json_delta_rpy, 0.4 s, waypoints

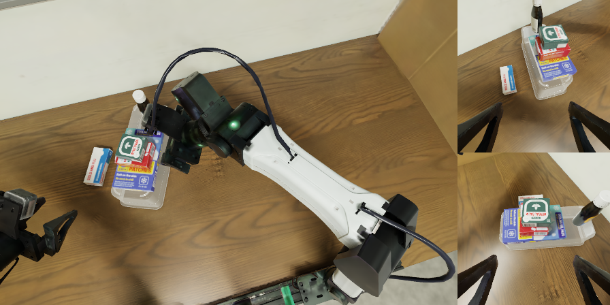R 404 73 250, 30 65 -70, 90 -43 -2, 86. L 324 326 241, 62 -47 -62, -59 -81 2, 73. Camera 153 1 766, 35 -10 -93, -27 -96 0

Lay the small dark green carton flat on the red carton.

{"right": {"position": {"x": 0.0, "y": -0.2, "z": 2.1}, "rotation": {"roll": 0.4, "pitch": -0.4, "yaw": 0.1}, "grip": 0.92}, "left": {"position": {"x": 0.0, "y": 0.0, "z": -0.3}, "rotation": {"roll": 0.0, "pitch": 0.1, "yaw": 0.0}, "grip": 0.78}}
